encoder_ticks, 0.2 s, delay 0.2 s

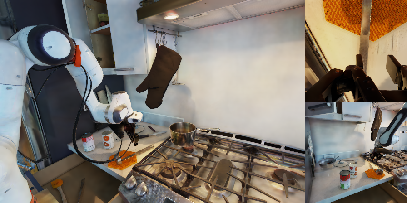R joints -15 17 19 -135 -13 166 32, 569 64 96, 23 5 -97, 30 95 12, 37. Camera 0 -563 563, 76 61 -25, 61 -79 -8
1882,2246,2264,512,1904,3938,2416,37

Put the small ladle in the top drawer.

1926,2363,2204,591,1853,3975,2443,37
